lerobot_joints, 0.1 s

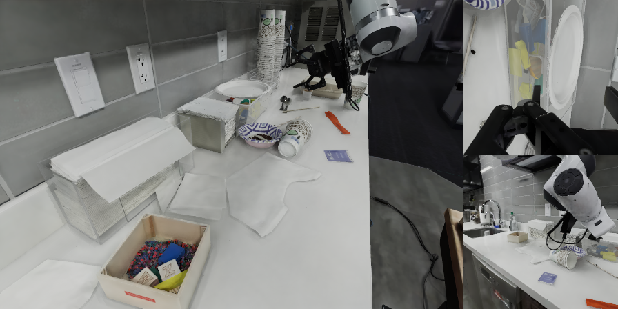R joints -1 20 -32 -113 104 141 -29, 667 -318 192, 87 8 -49, 49 6 87, 70. Camera 390 501 398, 45 -71 -54, -84 -54 1
{"j1.pos": -1.4, "j2.pos": 19.8, "j3.pos": -32.5, "j4.pos": -113.4, "j5.pos": 104.1, "j6.pos": 140.7, "j7.pos": -28.6, "grip.pos": 79}

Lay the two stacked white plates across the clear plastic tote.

{"j1.pos": -0.9, "j2.pos": 18.4, "j3.pos": -32.6, "j4.pos": -115.4, "j5.pos": 103.7, "j6.pos": 141.0, "j7.pos": -29.2, "grip.pos": 80}
